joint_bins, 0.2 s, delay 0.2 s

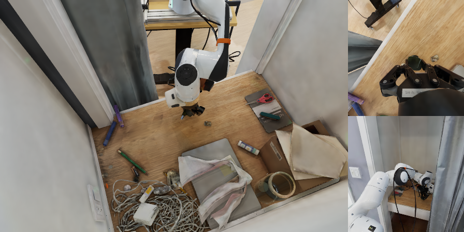R joints 13 55 -25 -75 28 117 17, 701 -31 49, -13 9 -99, 56 83 0, 47. Camera 1199 -128 993, -45 2 -89, 6 100 0

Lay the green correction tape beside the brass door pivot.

127 131 129 129 129 130 129 21
